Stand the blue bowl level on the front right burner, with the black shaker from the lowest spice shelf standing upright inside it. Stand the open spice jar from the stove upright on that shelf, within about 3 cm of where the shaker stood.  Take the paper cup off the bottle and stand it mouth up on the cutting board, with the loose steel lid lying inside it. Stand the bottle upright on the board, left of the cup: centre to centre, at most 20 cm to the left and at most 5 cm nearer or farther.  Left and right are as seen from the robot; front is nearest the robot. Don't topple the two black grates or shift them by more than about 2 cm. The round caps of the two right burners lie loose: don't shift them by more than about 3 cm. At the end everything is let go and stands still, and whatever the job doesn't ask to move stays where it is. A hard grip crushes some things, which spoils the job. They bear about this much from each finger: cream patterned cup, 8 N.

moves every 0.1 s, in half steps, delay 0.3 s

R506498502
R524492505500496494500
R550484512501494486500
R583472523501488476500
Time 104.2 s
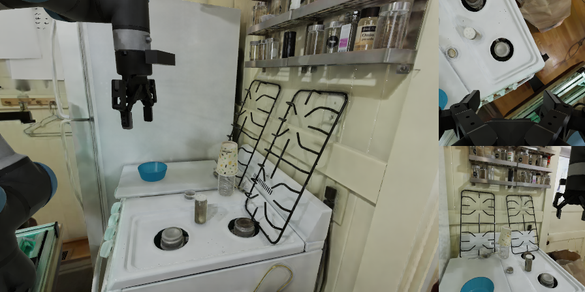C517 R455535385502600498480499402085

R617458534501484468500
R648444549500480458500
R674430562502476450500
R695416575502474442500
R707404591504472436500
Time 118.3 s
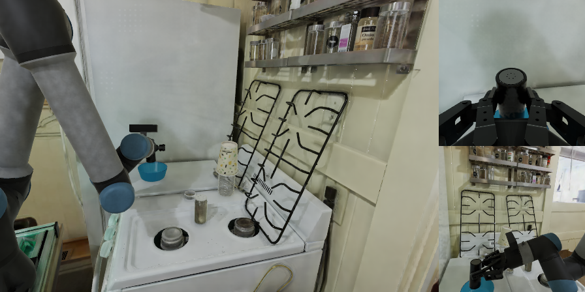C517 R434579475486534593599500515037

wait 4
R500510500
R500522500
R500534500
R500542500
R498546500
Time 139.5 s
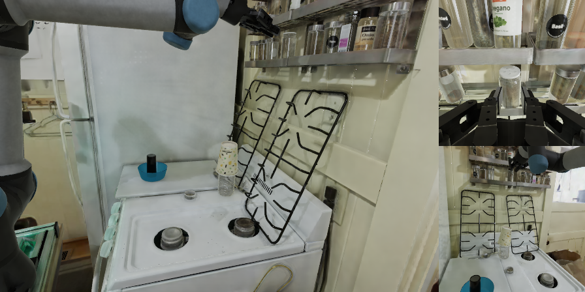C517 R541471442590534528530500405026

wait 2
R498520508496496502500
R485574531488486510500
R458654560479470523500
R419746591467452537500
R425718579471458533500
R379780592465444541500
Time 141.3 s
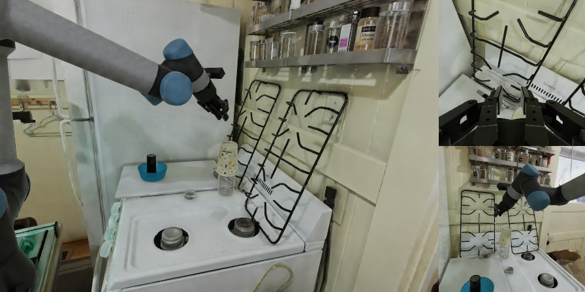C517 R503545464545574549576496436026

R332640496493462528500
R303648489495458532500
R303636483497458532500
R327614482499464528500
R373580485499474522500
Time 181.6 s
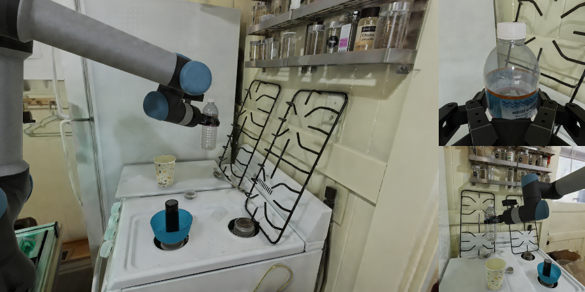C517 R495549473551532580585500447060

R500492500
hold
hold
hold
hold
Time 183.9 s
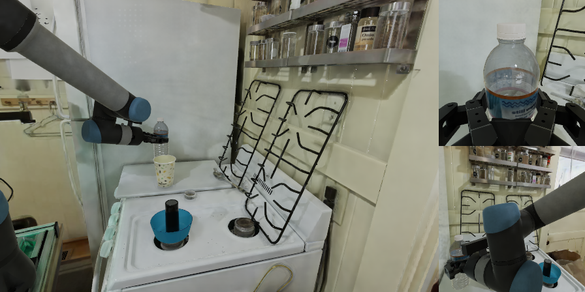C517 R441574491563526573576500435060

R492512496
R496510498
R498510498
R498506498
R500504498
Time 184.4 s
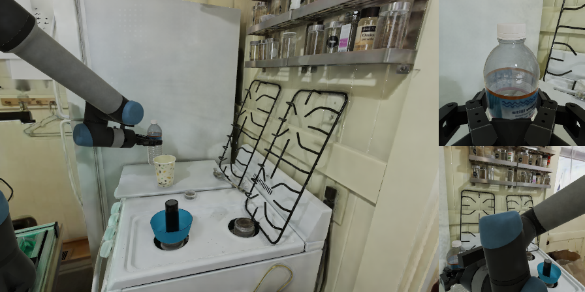C517 R436576491564526573575500434060

hold
hold
hold
hold
R500508502
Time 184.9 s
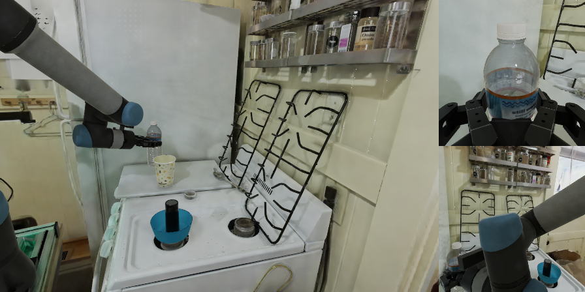C517 R436577490564526573575500434060

R500520502
R500530500
R500538500
R500538500
R500536500
R500530500
R500524500
R500516500500500500525
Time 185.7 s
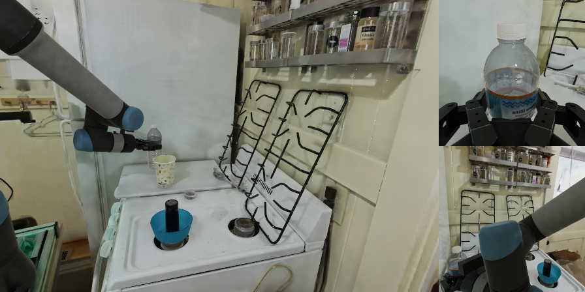C517 R436581490564526573575500434060

R500510500500500500525
R500506500500500500525
R500504500500500500525
R500504500500500500522
R500502500500500500507
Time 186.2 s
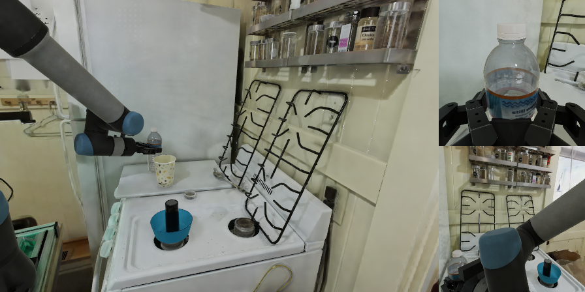C517 R436584490564526573575500434061

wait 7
R492488490
R483476483
R469450465
R456428450
R444410436500500500470
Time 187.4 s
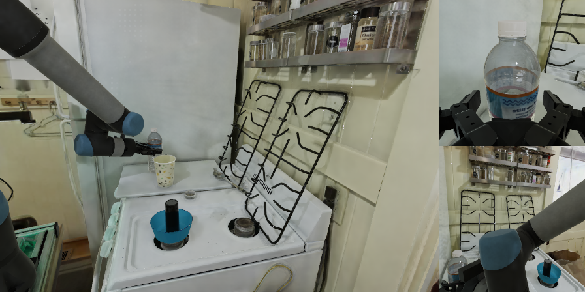C517 R436585490564526573575500434085

R437398428500500500470
R464400433488492500470
R494404440476482501490
R520412449466474501484
R540414455458468502500
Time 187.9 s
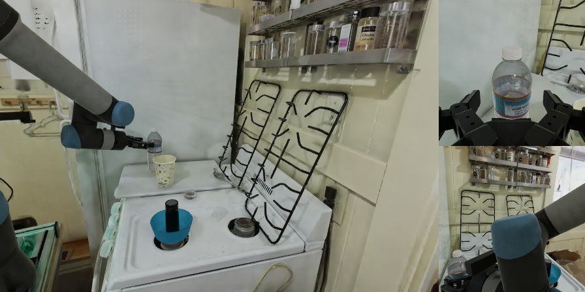C517 R429575483564527573575500434078

R551416458456466502500
R557416460454466502500
R559414460454464504500
R559414460454464504500
R559414460454464504500
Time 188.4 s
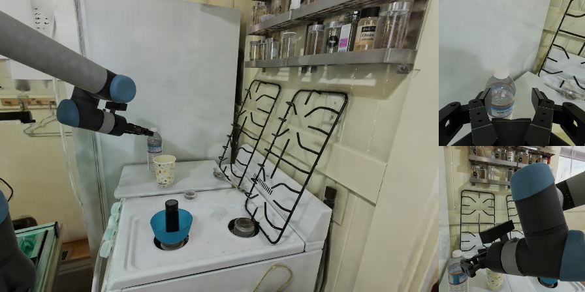C517 R432563475554541574583489445055

R559414460452464502500
R561416460452464502500
R561418460452464502500
R561418460452464502500
R561420460452464504500
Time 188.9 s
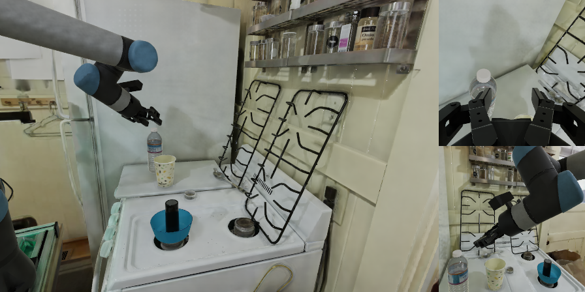C517 R441551469539560570592480466055

R561420460452464504500
R563420460452464504500
R563420460452464504500
R563420458452462502500
R547440468464472501500
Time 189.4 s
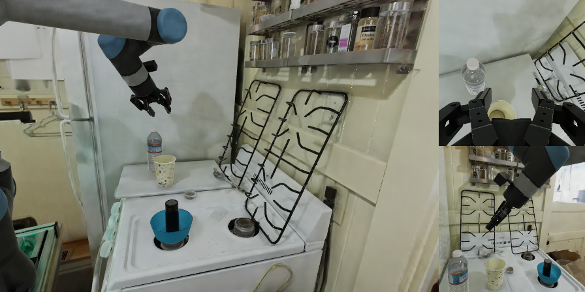C517 R450539463526577558596475489055

R533458477474480501500
R520476487486488501500
R510488494492494500500
R506494498
R504498500
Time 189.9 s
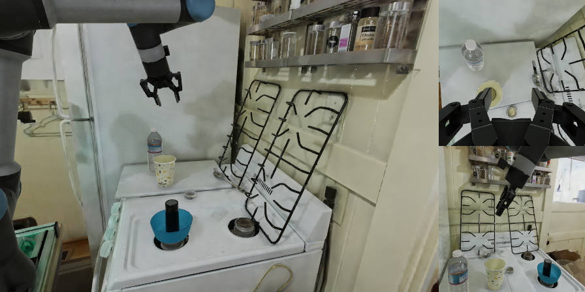C517 R458529458517588544597476510055

R502498500
hold
R504508500
R518536497498494504500
R536574495498488510500
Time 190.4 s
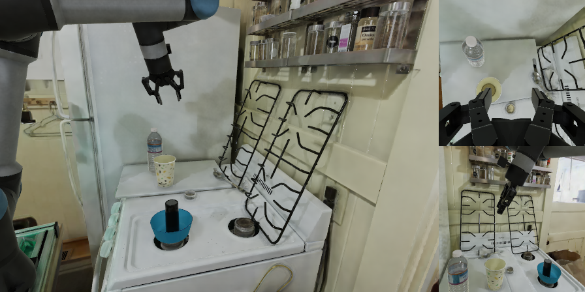C517 R459528457516590542596477513055

R556622488497478518500
R573666479497470526500
R585702467501464532500
R588728453507462536500
R584742441515460537500
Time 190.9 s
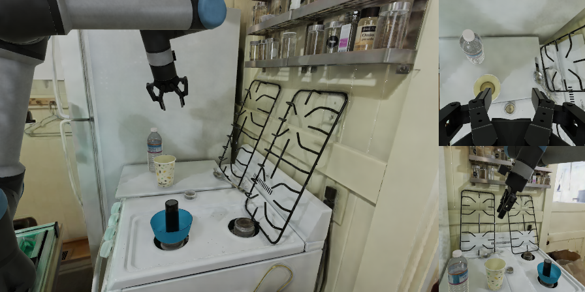C517 R463535457511591541596480518055

R562688450515470529500
R552686442521472529500
R544680436527476527500
R538682431533478527500
R531676429539482525500
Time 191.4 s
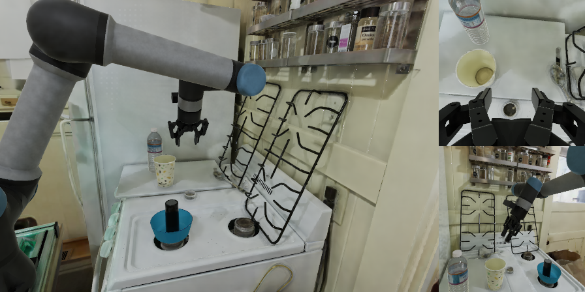C517 R476567450487589544593496536055

R522658433539486521500
R514628441535490517500
R508594456528494511500
R503560472518496507500
R499534484512498504500
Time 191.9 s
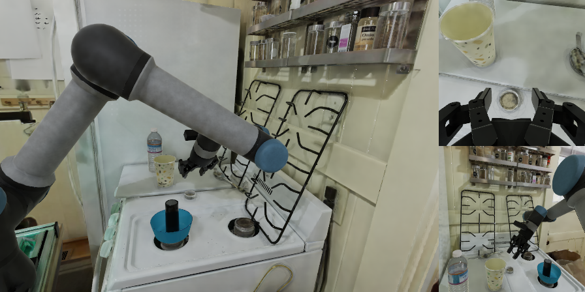C517 R482593440470578555589501546055

R498518492506500502500
R498510496
R498506498
R496504500
hold
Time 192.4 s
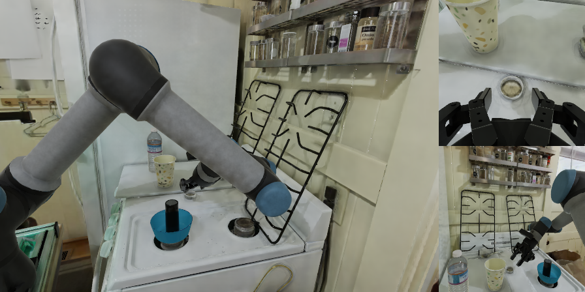C517 R483602436466571561587500549055

hold
hold
hold
hold
hold
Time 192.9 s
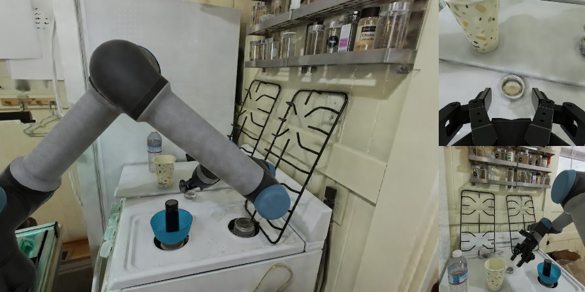C517 R482603436466571562588500548055

hold
R498506508
R495514516
R495514516
R491520520
R489526522
R491522520
R489526522
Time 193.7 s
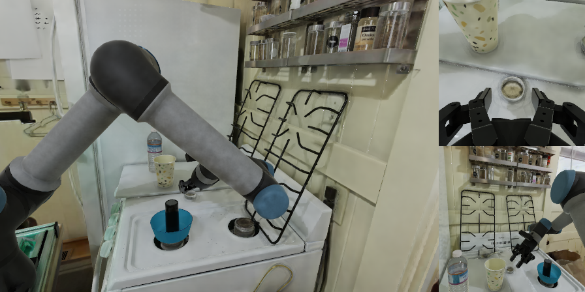C517 R482604437466571562588500548055

R489528522
R489524518
R489524518
R489524518
R491520514
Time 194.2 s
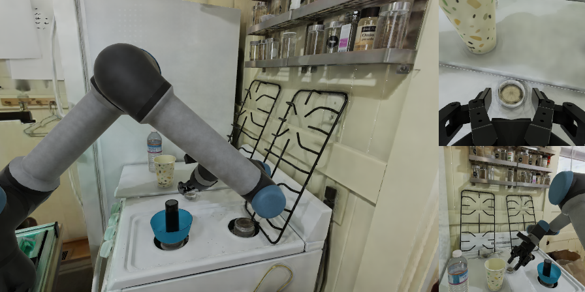C517 R480607440467571562588500548055

R492516512
R494512508500500502460
R496508504500500502460
R496506502500500502460
R498506502
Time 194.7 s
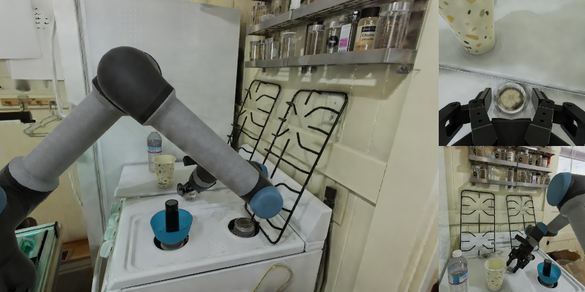C517 R479610442467571562588499548055

R498504502500500500460
R498504500500500500461
R498504500500500500461
R498504500500498500461
R500504500
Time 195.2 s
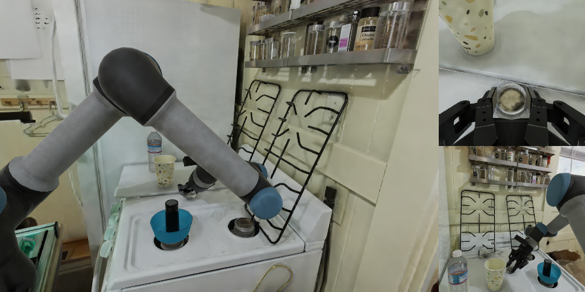C517 R479610443466571562588500548039

R500504498
R500504498
R500504498
R500468498
R500432498
R500432498483532529490
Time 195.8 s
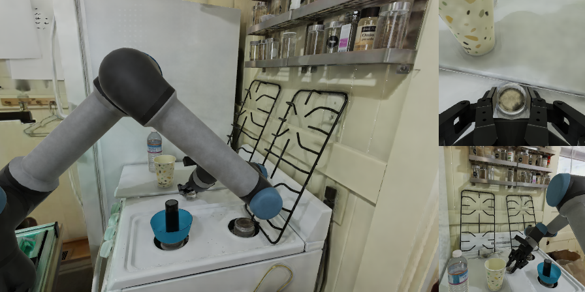C517 R479610443466570562588500548039

R500442500468564555490
R502462500455594582490
R502478500445612598490
R502486500440622606490
R502490500438628610490
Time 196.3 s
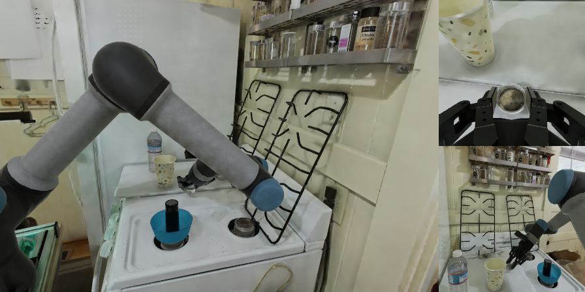C517 R478604443465570562592512538039

R502492500436630612490
R502492500434634614490
R502494500434636618490
R502494500432638621490
R502494500430642623490
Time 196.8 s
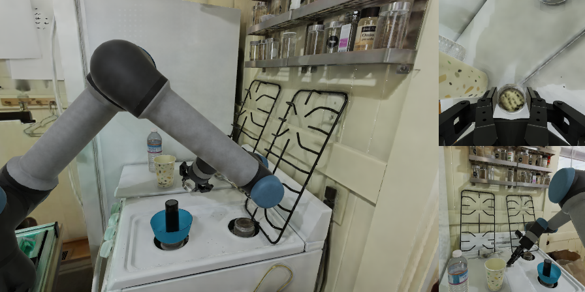C517 R478602443465570562575561473039

R502494500430644627490
R502494498429648629490
R502494498427650631490
R502494498425654633490
R502494500425656635490
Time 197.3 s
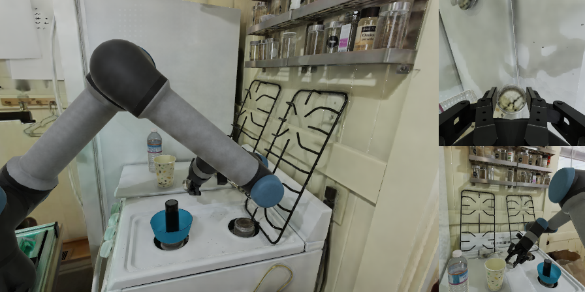C517 R478602443465570562503567426039

R502494500438626610490
R502494500453598586490
R502494500466570559490
R502494500479542535490
R502494498489522518490
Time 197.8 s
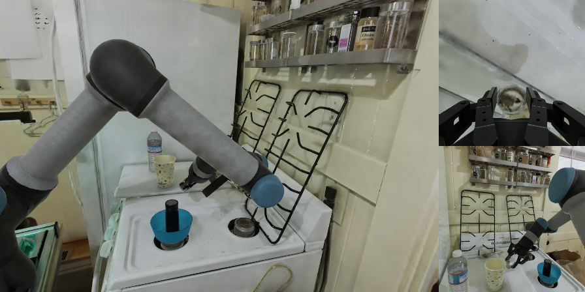C517 R478602443465570562429523434039

R502494498494510508490
R502494498
R502494500
R504494500
R502496500
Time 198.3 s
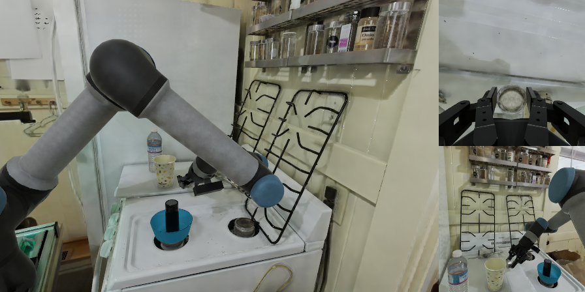C517 R478602443465570562413500452039

hold
hold
hold
hold
hold
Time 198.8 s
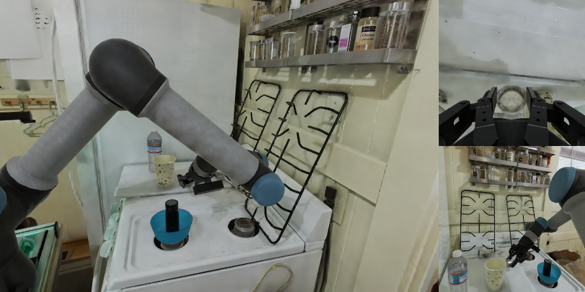C517 R479602443466571562412499452039

R504510494
R506518490
R507528486
R507536484
R505540486
R506542488
R504540492
R502538494
R500532496
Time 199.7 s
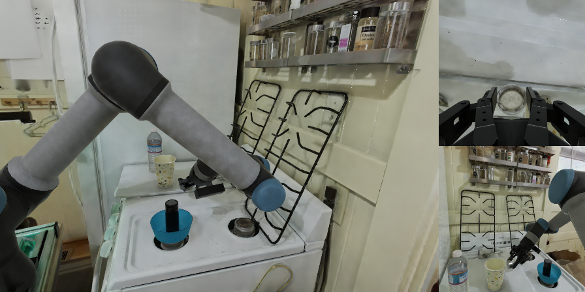C517 R480605441466571562412500452039

R498526496
R498520498500500502516
R498516498500500502516
R498512498500500502516
R498510498500500500516
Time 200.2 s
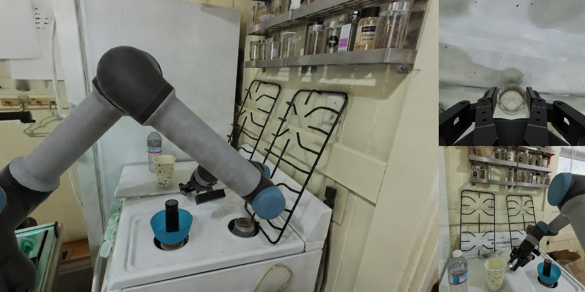C517 R480609441466571562412500452039

R498508498500500500515
R498508498
R498506498
hold
hold
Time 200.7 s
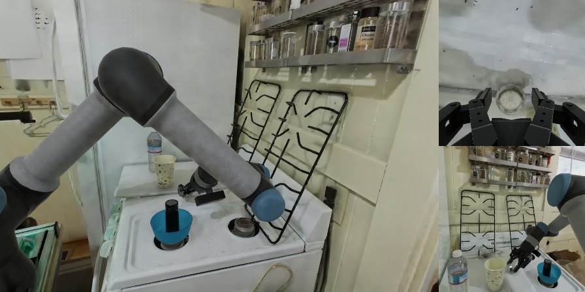C517 R480610441466571562413500451055

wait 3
R508482488
R515466475
R517426471500500500479
R519390469500500500479
R515400477500500500479
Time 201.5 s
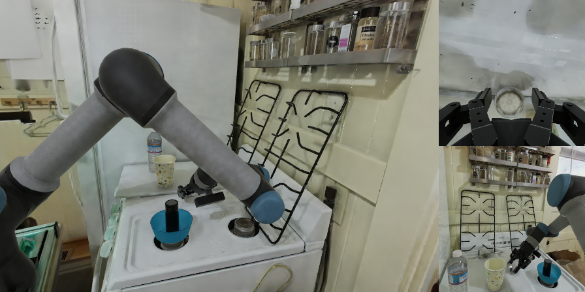C517 R480610440466571562413500452055

R511424486
R508452492500500498492
R506472496
R504482498
R502488500
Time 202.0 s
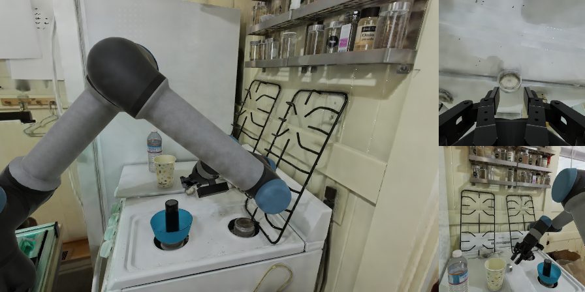C517 R482599436465571562413499452034

R502490500
R502494500
hold
hold
hold
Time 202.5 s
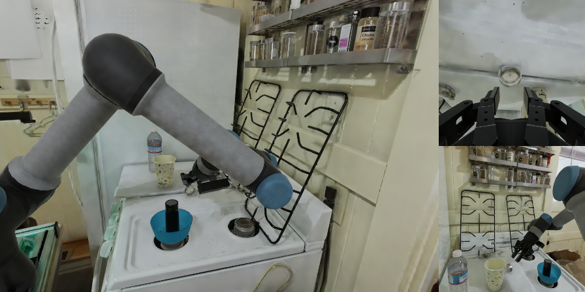C517 R482596436466571562413500452034

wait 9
R498504502500498498500
R492508502498486490500
R486512505495472478500
R478516509491452466500
R474518511488432452500
R474516511486414440500
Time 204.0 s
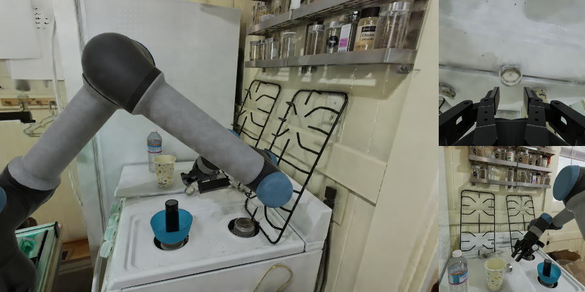C517 R482597436466572561413501450034

R476512513483398431500
R480506513481386427500
R487498514479376425500
R495490516477372427500
R501480518475374429500
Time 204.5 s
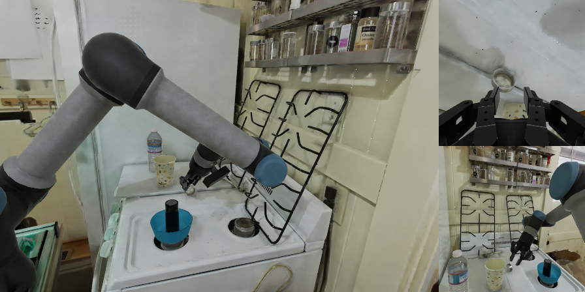C517 R479600437466583543439516422034

R507470520476378435500
R511462522476388443500
R511458522476402451500
R511460520481420461500
R509466518485440471500
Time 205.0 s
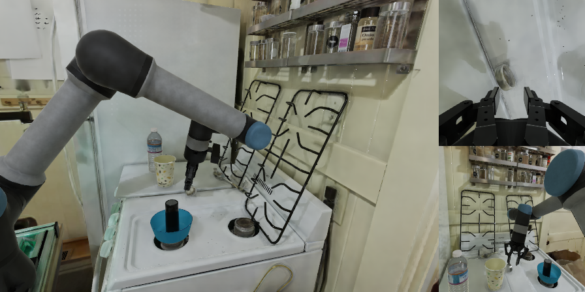C517 R478600439481597515506516401034

R506474512489462480500
R504480508494478488500
R502486506498488492500
R500488504500494496500
R500490504
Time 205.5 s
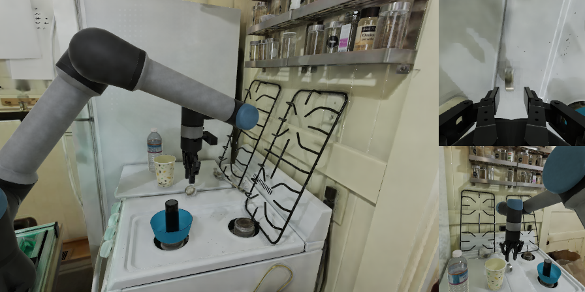C517 R479596441497600501545502411034

R500492504
R500492502
R500494502
hold
hold
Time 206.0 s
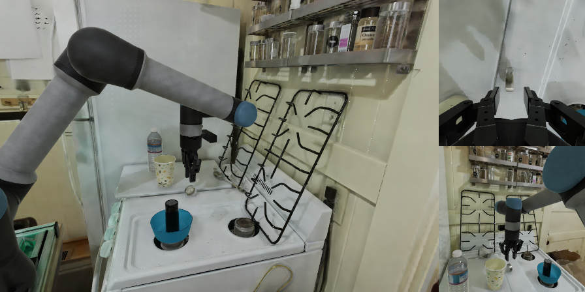C517 R479595442499600500548500412034

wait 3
R500512502
R500524504
R500534504
R498544504
R498548504
R498550502
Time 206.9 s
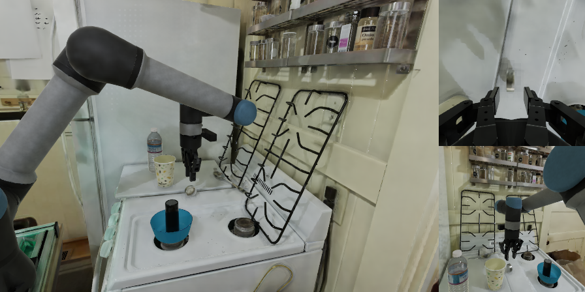C517 R479594442500600500549500413034

R498548502
R498546500
R496536500
R496528500
R496522500498502502466
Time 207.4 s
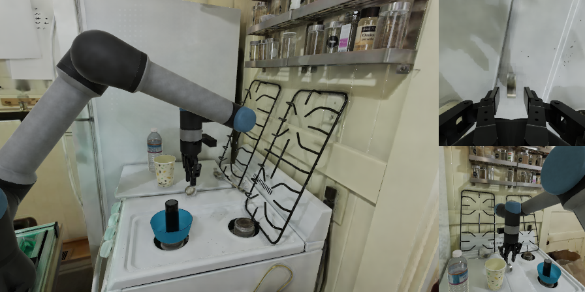C517 R480600443500600500549500413034

R498516498498502502466
R498514498498502502466
R498510498
R498506498500500500479
R500500500500500500487
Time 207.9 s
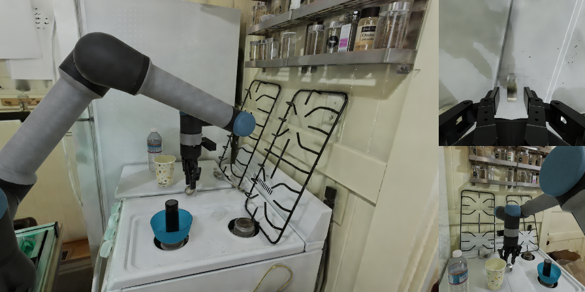C517 R479603443500600500548500412028

R500500500500500500487
R500500500500500500487
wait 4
R500482500
R500464500
R500424500
R500388500
R500356500
R500336500
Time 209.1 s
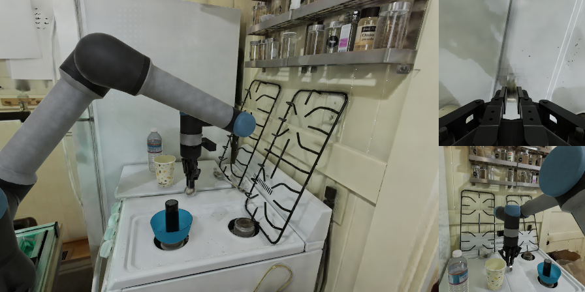C517 R479602443499600500548500412014

R482342513502494498490
R463354525502488498490
R445368536502484498490
R432378544500480498490
R426382549500478498490
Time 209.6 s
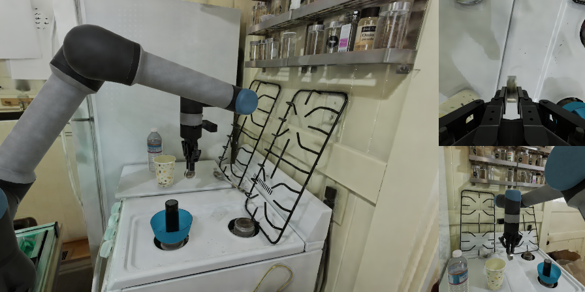C517 R479584443499600499548500412014

R422386549500476498490
R439410538502482498490
R459436525502488500490
R476458513502492500490
R488474506
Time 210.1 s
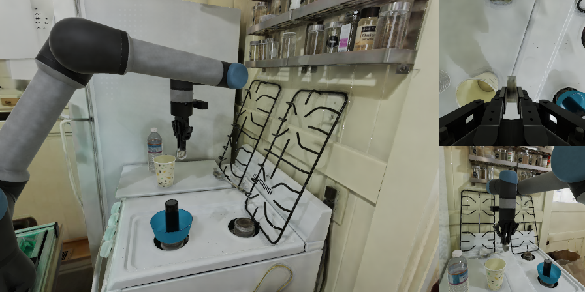C517 R469567450499600499556500417014

R494482502
R498486500
R498488500
R500492500
R500496500
